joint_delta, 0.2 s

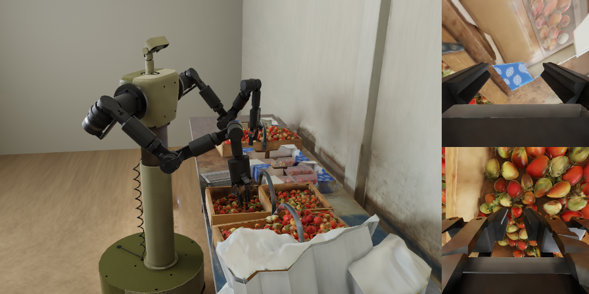R joints -43 97 71 -68 11 107 62, 518 -144 51, 13 6 -99, -61 -78 -13, 26. L joints -126 -80 112 -112 -34 140 -40, 399 415 118, -4 -1 -100, 1 -100 0, 78. Camera 951 -1611 857, -33 88 -34, 94 35 0

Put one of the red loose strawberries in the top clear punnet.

R496494493523506474467495 L503501498497499501500500
